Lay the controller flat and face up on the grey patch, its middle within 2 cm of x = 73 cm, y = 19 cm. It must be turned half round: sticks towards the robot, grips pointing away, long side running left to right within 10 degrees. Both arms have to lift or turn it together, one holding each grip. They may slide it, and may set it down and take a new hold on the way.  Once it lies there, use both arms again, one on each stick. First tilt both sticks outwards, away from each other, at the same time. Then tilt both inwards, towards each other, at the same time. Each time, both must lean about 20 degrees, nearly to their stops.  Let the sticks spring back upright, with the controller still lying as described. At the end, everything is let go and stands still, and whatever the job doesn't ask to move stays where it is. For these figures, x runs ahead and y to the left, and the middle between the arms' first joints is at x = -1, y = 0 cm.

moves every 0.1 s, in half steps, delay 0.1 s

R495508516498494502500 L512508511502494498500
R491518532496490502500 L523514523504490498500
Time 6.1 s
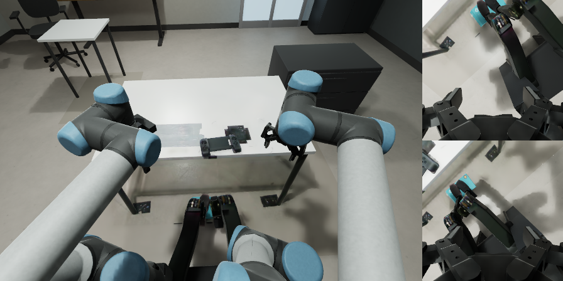C549 R560650362501600502578501438085 L435656354499600494579497439085

R479538569490478506500 L550532548510478494500
R467556601484468509500 L573550569514468493500
R456578636479456511500 L598568593520458491500
R447592660475448513500 L617582609523450489500
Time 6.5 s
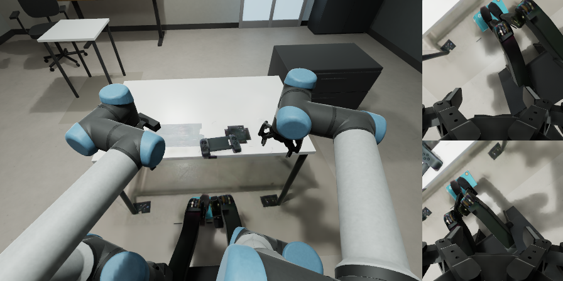C549 R558653369499600498583500444085 L440658359502600499583498445085

R440604675473444515500 L629592622525444487500
R438612683471440515500 L634598628527442485500
R435620685471440517500 L638604632527440485500
R435624685471438517500 L638608634527440485500
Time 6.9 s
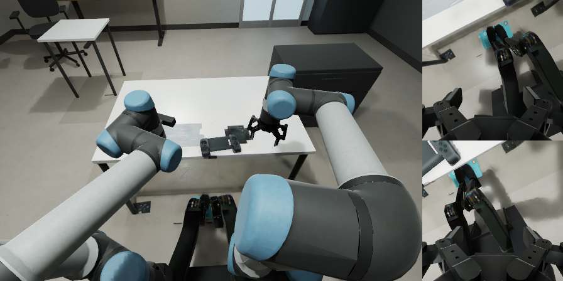C549 R552664390495599487593500463085 L455668373506599510593498464085

R436630683471438517500 L638614636527440485500
R436634679469438517500 L638618636527440485500
R436642669471440517500 L634626638527442487500
R437646661471442515500 L632632638527442487500
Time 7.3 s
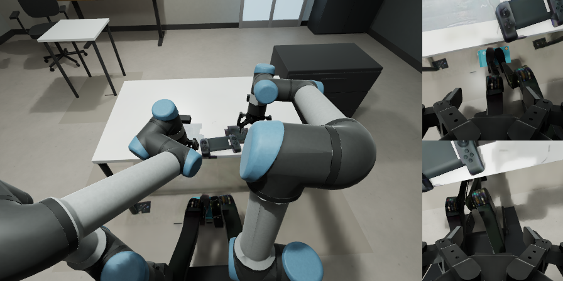C549 R545679412493596474599504488085 L471680391508597523599495488085

R442648635473448513500 L618636630525448489500
R449650614477454513500 L606636623521454489500
R461632572482464509500 L580622598516466493500
R472614541488474507500 L557606577510476494500
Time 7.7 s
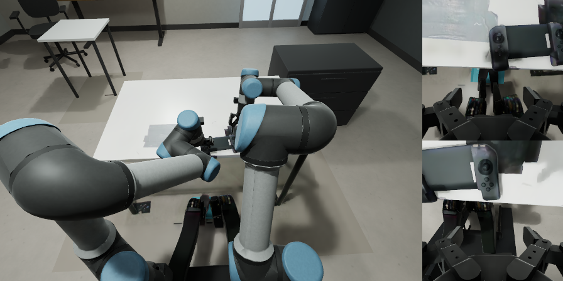C549 R538695429495593462599509509085 L486696407506594535599490510085

R481580517492484504500 L534576548506486496500
R488550505494492502500 L519548527504494498500
R494528502 L509528512
R496516500 L506516506
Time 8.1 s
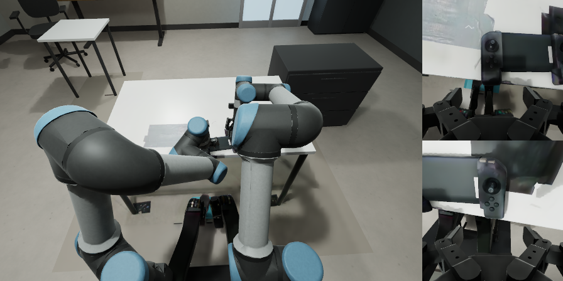C549 R536706433496591458598512516085 L491706414505592539598488517085

R498510498 L504508502
R498506498 L502506500
R498504498 L502504498
R498502498
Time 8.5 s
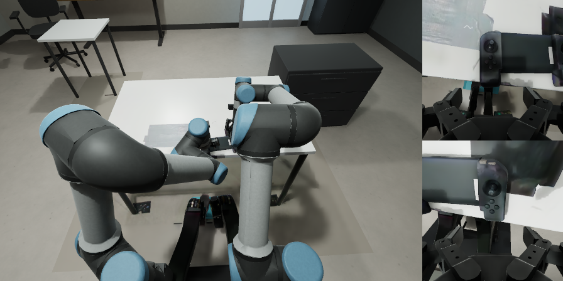C549 R535707433496591458598512517085 L492707415505592539598487517085

hold
hold
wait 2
R500508496502500500477 L498508504498498500477
R500516494502500500477 L498516506498498500477
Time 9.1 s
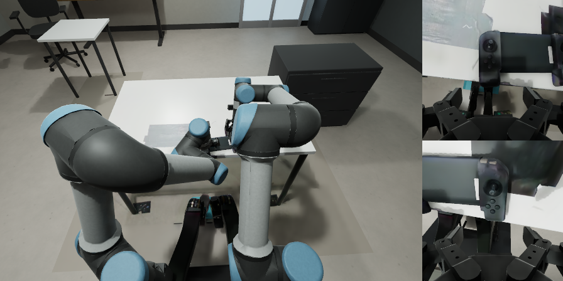C549 R535708433496590457598512517085 L492707415505592539598488517085

R501536484502498500477 L497536516498498500477
R499550478 L497552524
R499564470500498500485 L499564532500498500486
R498570466 L498572536
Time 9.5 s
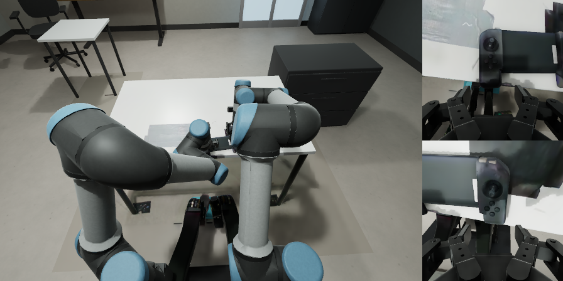C549 R535711432496591458598512517062 L492711416505592538598488517062

R497564468 L501566532
R497558472 L501556528
R499542480500500500491 L499538520500500500490
R499528486500500500491 L499524514500500500489
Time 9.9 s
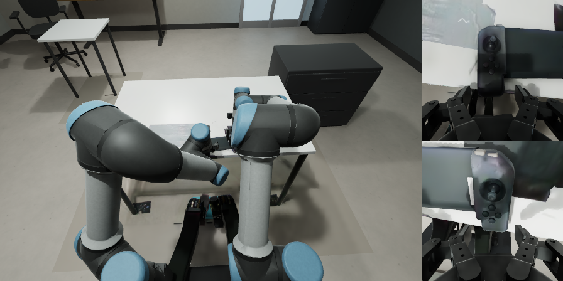C549 R535719428497591458598512518062 L492719419504592538598488518062

R500516492500500500488 L498512510500500500486
R500510494 L498504508500498498486
R500506496500500500490 L498500506500498498490
R500502496500500500495 L498498506500498498495
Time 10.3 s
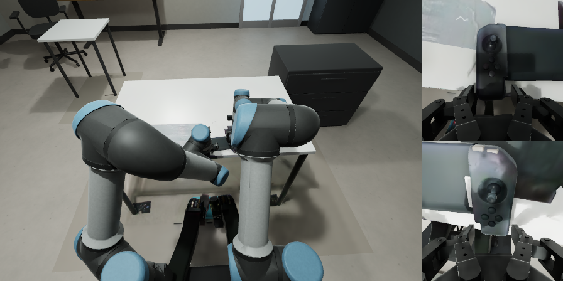C549 R535721427497591458598512518053 L492721420504592538598488518052

R500500498500500500494 L498498504500500500495
hold
R500496500500500500495 L500498502500500500495
R500496502
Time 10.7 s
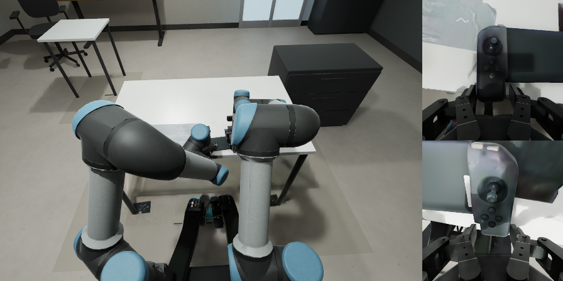C549 R535722427497591458598512518047 L492721421504592538598488518046

R500494502500500500460 L500498498500500500460
R500494502500500500460 L500498498500500500460
R500490502500502500460 L500492498500500500460
R500484502 L500488498
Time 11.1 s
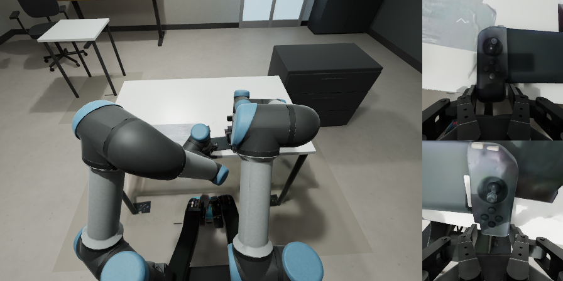C549 R535722427497590458598512518045 L492721421504592538598488518044

R500478502 L500480498
R500470502 L500474498
R500474504 L500476500
R500478504 L500482500
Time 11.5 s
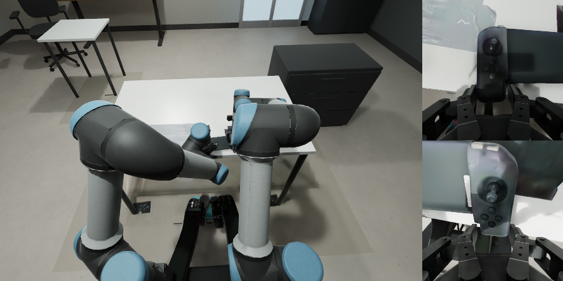C549 R535720426497590457598512518045 L492719420504592538598488518044

R502484504 L502488500
R502488504 L502492500
R502490504 L500494500
R500492504 L500496500
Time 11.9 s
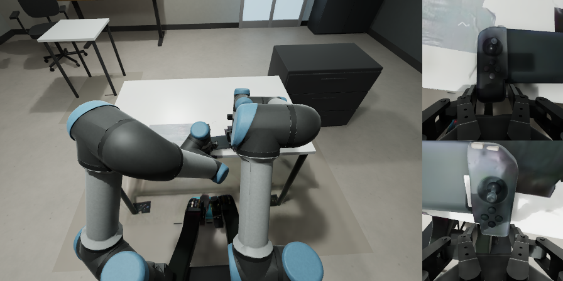C549 R535719427497590457598512517045 L492718421504592538598488518044

R500494502
R500496502
hold
hold
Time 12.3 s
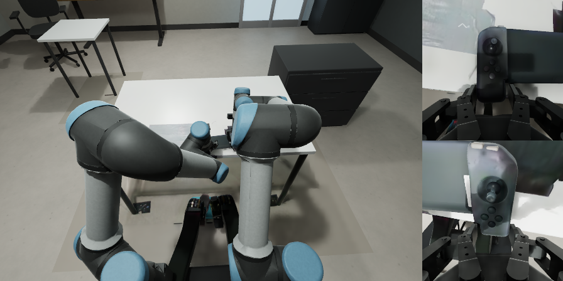C549 R535718427496590457598512517045 L492717421504592539598488518044

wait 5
R494502498500506500490 L492502506500508500490
R486502493500514500490 L483502513500516500490
R469502487500530500490 L466502534500532500490
R455502480500546500490 L450502552500546500490
R437502475500562500490 L437502571500562500490
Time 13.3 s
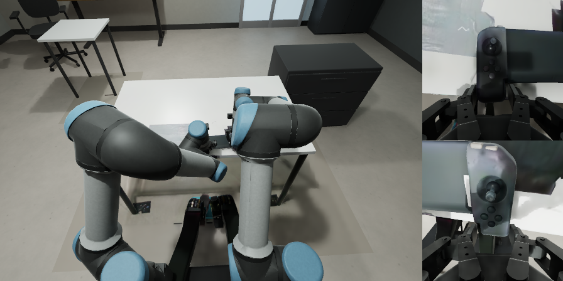C549 R533718426494591458599512512045 L490717422507592538598488512044

R423500472500572500490 L430502585500572500490
R409500472500580500490 L428500593500580500490
R401500473500584500490 L429500599500584500490
R393500479500586500490 L433500601500586500490
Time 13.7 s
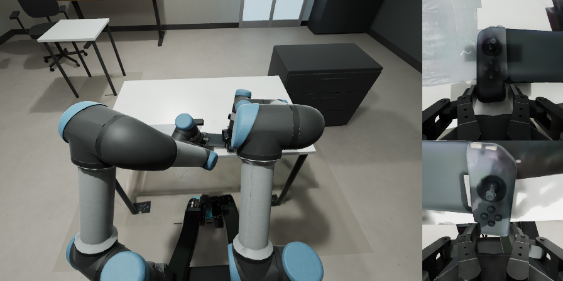C549 R526718424484591461599512488045 L483717430515592535599488489044

R389502483498586500490 L439502603502586500490
R382502489498586500490 L445502604502586498490
R380502493498586500490 L451502604502586498490
R376502498500586500490 L459502602500588498490
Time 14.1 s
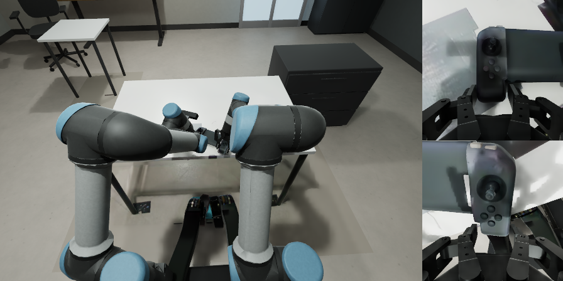C549 R512718422470591471586512450045 L475717444528592527586488451043

R374502504500586502490 L465502601500588498490
R377506510500582502490 L472506595500584498490
R379508514500580502490 L478508589500580498490
R399512515500566502490 L485512573500566498490
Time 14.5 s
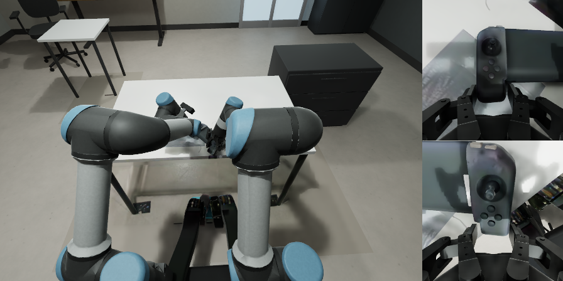C549 R498718423462591483563512423045 L470718456536592515564488424043

R415514514500554500490 L489514558500554500490
R442518509500536500490 L492518538500536500490
R462522504498522500490 L495522524500522500490
R478520499498512500490 L497520512498512500490
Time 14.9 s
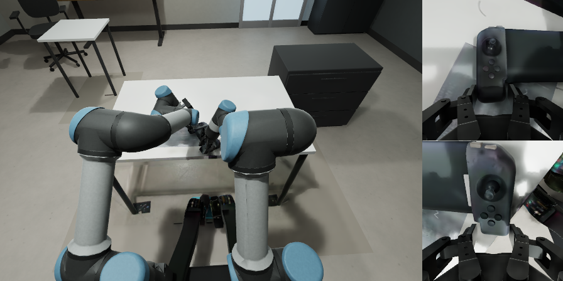C549 R487719425459591493543512410045 L469719463539592506544488411043

R488518497 L498518506498506500490
R492514496498502500517 L498514502498504500519
R494512496500500500517 L498510502500502500519
R496510496500500500517 L498508500500500500519
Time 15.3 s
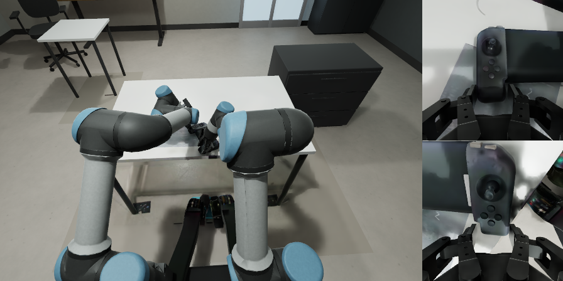C549 R486720425459591494539512409045 L469720464539592505540488409043

R496510496500500500517 L498508500500500500519
R496508496500500500517 L498508500500500500519
R498508494498500500505 L498506500500500500505
R500508494
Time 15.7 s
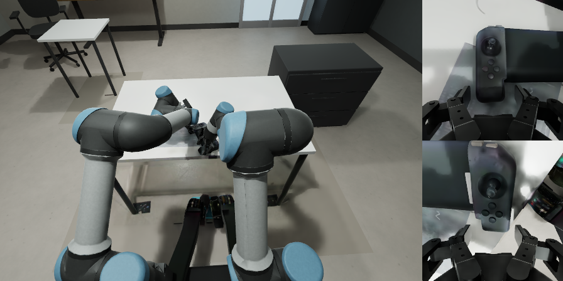C549 R485720426458591495539513409062 L469721464539592504540488409062

R500506496
R502504496
hold
hold
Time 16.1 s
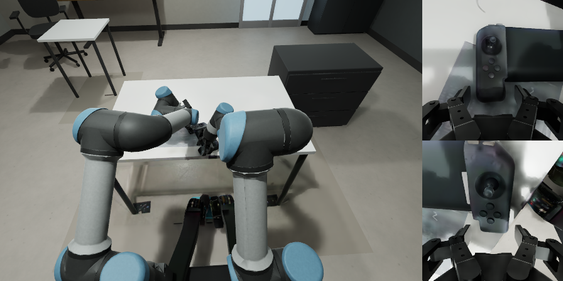C549 R485721425458591494539512409062 L469721464539592504540488409062

hold
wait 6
R506484504 L494484500
R512472505 L488470499
R527446517 L475444487
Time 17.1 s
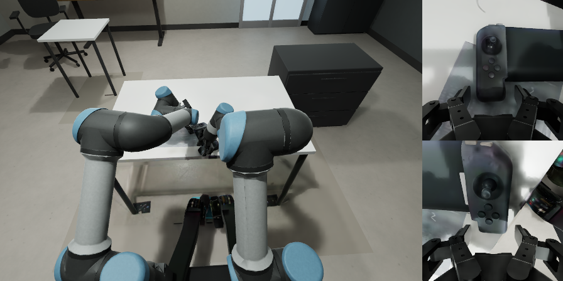C549 R486721425458591494539512409062 L468721464539592504540488409062

R541424532498498500500 L461422474502500502500
R535424572494498498500 L467424432508500504500
R525432609488498495500 L477432395514500507500
R498448640482498493500 L502450362518500509500
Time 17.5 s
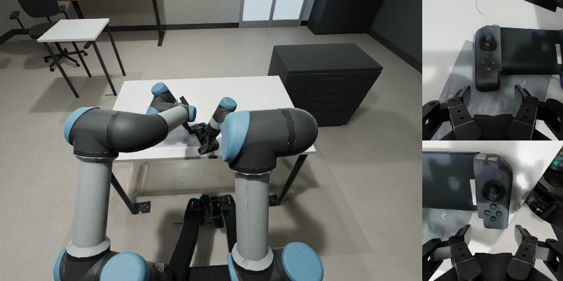C549 R489714428459591492539510409062 L465714461538592505540489409062

R475464659478500491500 L527466343522500509500
R450482664476500489500 L552482336524500511500
R432494665474500489500 L568494333526500511500
R417506646476500489500 L581504350526500511500
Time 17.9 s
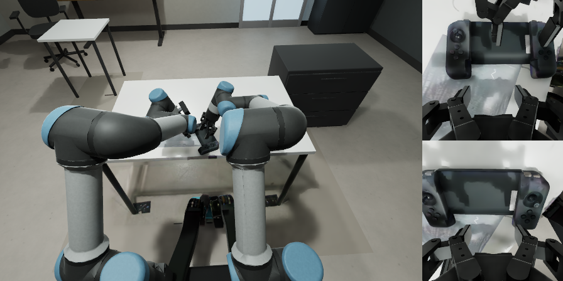C549 R488709446462591485540502408062 L467709444535593513540498408062

R408514630478500489500 L590510366524500509500
R413516598482500491500 L583510396520500507500
R423516573486500493500 L574510421516500505500
R444512543490500496500 L552506448510500504500
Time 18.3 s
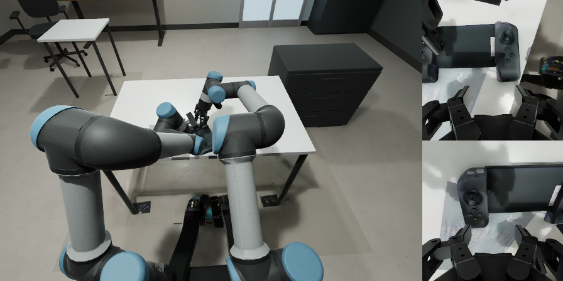C549 R478710463466591477539492409062 L476710427531593522540508409062

R463510524494500498500 L535504470506500502500
R477508511 L521500485
R486506505 L512500493
R490506502 L506498496
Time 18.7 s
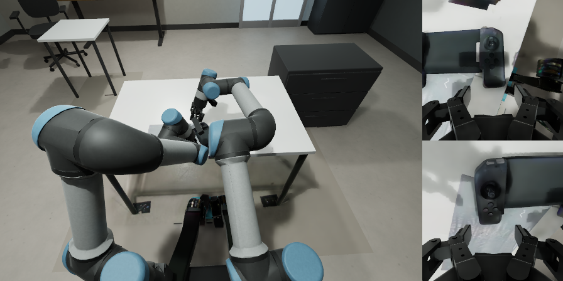C549 R473711467467591474539488409062 L481711423530592525540511409062

R492504500 L504498498
R494504500
R496502498
hold
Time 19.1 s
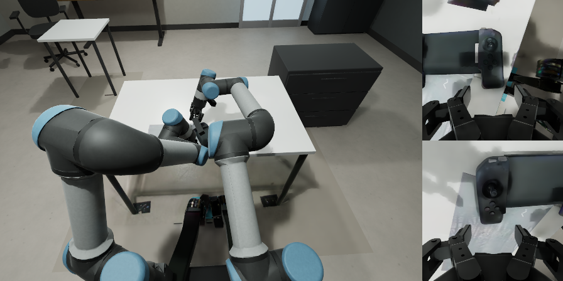C549 R473711467467591474539488409062 L482711422530592525540512409062

hold
hold
hold
hold
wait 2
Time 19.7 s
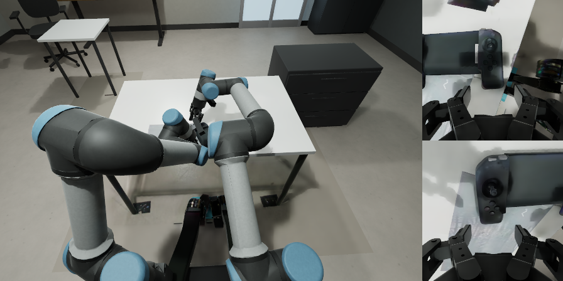C549 R472712467467591474539488409062 L482711422530592525540512409062

hold
R500504500500498500500 L506510506
R496512500 L510520510500498500500
R488532493 L517540517
R483554487 L523560521
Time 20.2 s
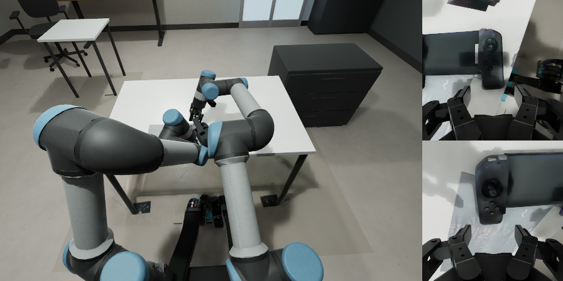C549 R472712467467591474540488409062 L482711423530592525540512409062

R479562483 L525564521
R479564483 L523562519
R485550485500498500490 L517546513502500500491
R488538489498498500490 L512530509502500500491
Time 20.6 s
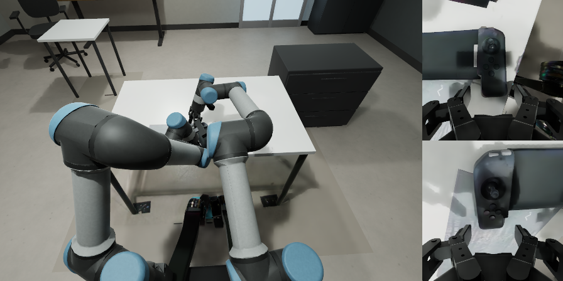C549 R470717466467591474540488409062 L485718425530592525541512409062

R492526494498498500487 L508518504500500500488
R496518496 L506510502
R496512498498500500490 L504506502500500500491
R498510498500500500495 L502504502500500500495
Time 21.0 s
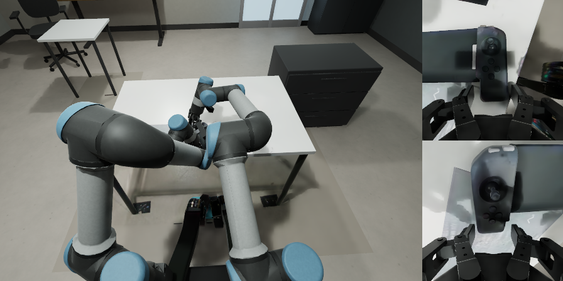C549 R469720465467591473541488409051 L486721426530592526541512409052

R498506498500500500494 L502500500500500500494
R498504500
R500502500500500500495 L500498500500500500495
hold
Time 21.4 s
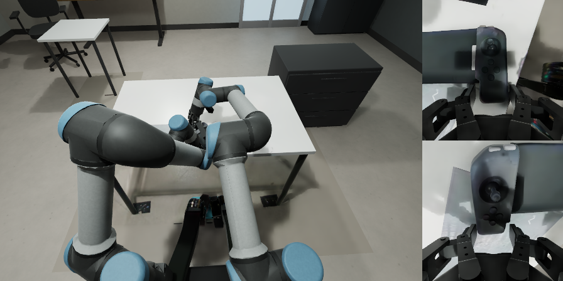C549 R469721465467591473541488409047 L486721426530592526541512409047

R500498500500500500460 L500496500500500500460
R500496500500500500460 L500496500500500500460
R500492500500500500460 L500490500500500500460
R500486500500500500460 L500486500
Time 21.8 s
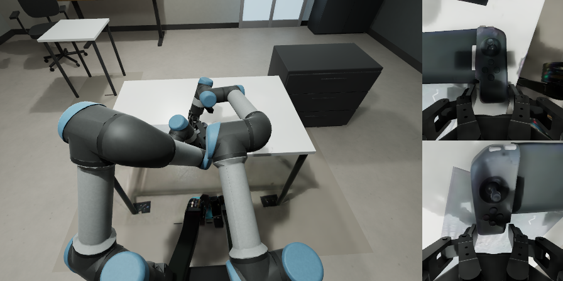C549 R469721465467591473541488409044 L486721426530592526541512409045

R500480500 L500478500
R502472500 L500472500
R502472502 L500474502
R502476502 L502478502
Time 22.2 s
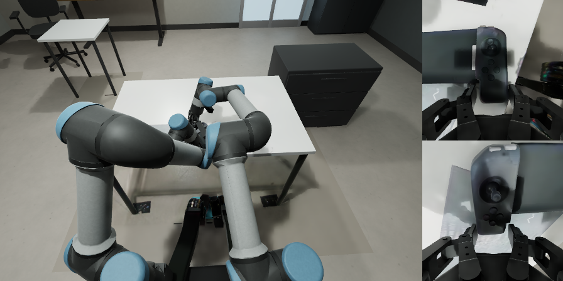C549 R469721464467590473541488410043 L486720425529592525541512409045

R502480504 L502482504
R502484504 L502486504
R502486504 L502488504
R502486504 L502490504
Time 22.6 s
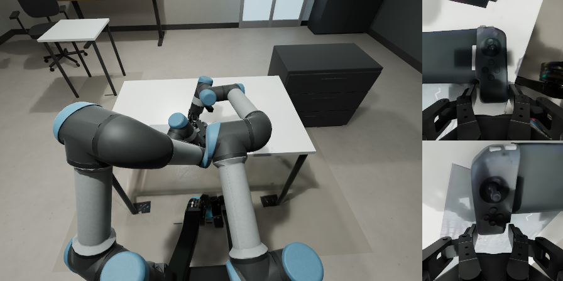C549 R469719464467590473541487410043 L486719425529592525541511409045

R502488504 L502490504
R502488504 L502492504
R502490504 L502494504
R502490504 L502496504
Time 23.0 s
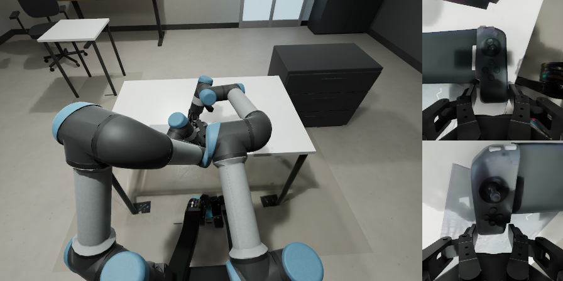C549 R469719464467590473541487410043 L486718425529592525541512409045

R502490502
R502490502
R502490502
R502490502
R502492500
R502492500
R502492500
R502492500
R502492500
R502492500
R502492500
R502492500
R500492506500506500490 L488502501500506500490
R497492512500514500490 L478500503500512500490
R495492524500530500490 L454500508500528500490
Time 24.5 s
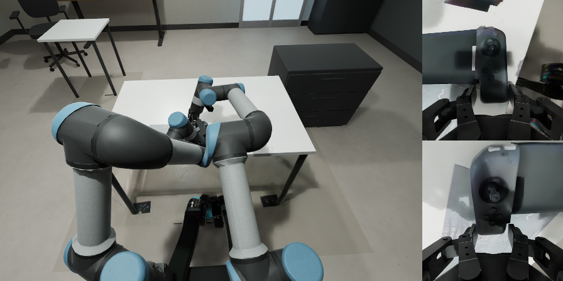C549 R469718465467591473540488409043 L486717426530592526540512409045

R492492534500542500490 L431500513500542502490
R492494542500558500490 L409502520500558502490
R492494548500568500490 L393504525500568502490
R494494548500576500490 L382504531498574500490
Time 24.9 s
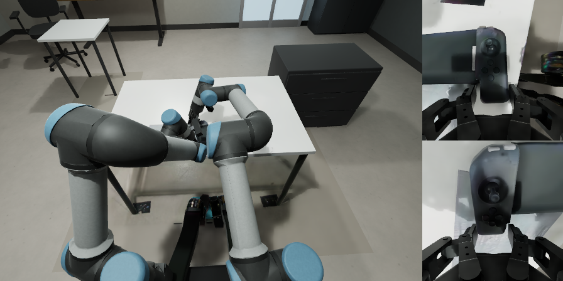C549 R468718469464591479526488404043 L479716428533592521526513404045

R494494546500578500490 L378504536498578500490
R496492540498580502490 L376504542498580500490
R498492536498582502490 L378504546498582500490
R501492530498582502490 L379506553498582500490
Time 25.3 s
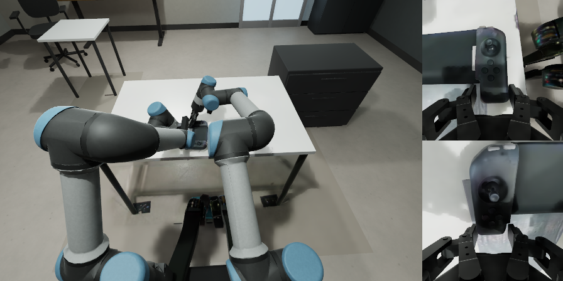C549 R468719475459591492494489401043 L465716432537592509494513401045

R503492524498582502490 L383506557498582500490
R503492518500582502490 L387506561498582498490
R503492512500582502490 L391506563498582498490
R502492504500582502490 L397506567498582498490
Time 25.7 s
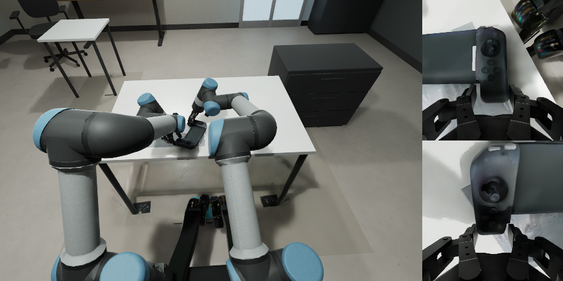C549 R468719479458591506461488409043 L451716439538592496461512409045

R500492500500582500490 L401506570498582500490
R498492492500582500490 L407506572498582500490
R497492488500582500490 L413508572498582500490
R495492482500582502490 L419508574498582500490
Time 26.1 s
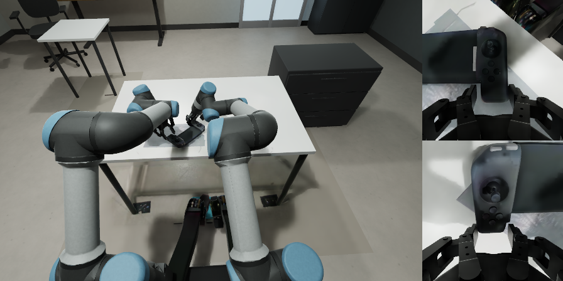C549 R469719480463591520432488428042 L440716448534592484432513428041

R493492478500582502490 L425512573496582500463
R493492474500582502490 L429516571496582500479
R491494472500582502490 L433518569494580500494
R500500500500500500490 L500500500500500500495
